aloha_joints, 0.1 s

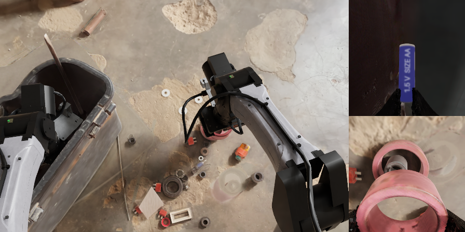R joints 9 109 82 -64 0 1, 338 -177 82, -3 0 -100, 13 -99 0, 69. L joints -3 103 81 -62 -15 40, 352 258 116, 11 25 -96, -67 -70 -25, 13. Camera 130 -11 877, 31 -6 -95, -20 -98 0
[-0.046, 1.794, 1.409, -1.088, -0.259, 0.707, 0.14, 0.154, 1.896, 1.427, -1.125, -0.002, 0.013, 0.73]

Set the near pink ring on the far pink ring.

[-0.056, 1.841, 1.372, -1.075, -0.266, 0.708, 0.00, 0.167, 1.932, 1.430, -1.062, 0.002, 0.035, 0.61]
